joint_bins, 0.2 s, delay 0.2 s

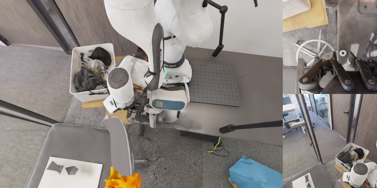R joints 48 12 3 -165 -24 176 -17, 181 283 229, 1 -1 -100, -100 -2 0, 36. Camera 72 482 935, 7 -39 -92, -99 -17 0

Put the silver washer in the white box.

130 130 126 128 128 129 128 105
